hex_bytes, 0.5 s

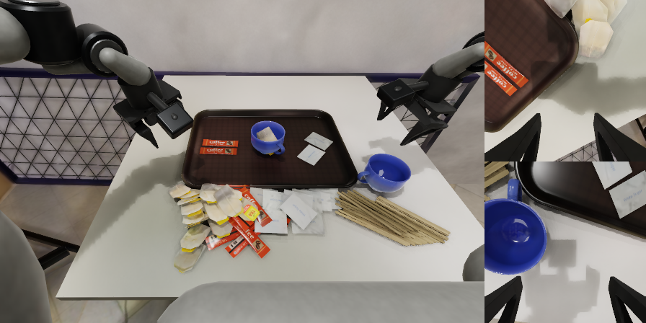R 332 322 417, -22 97 7, -31 -14 94, 76. L -156 310 375, 10 99 10, -71 14 -69, 47. Base. Camera 442, 0 72 70, 100 0 0

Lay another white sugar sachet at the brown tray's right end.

80A7F07F4812800806274800800800800800800783800800800
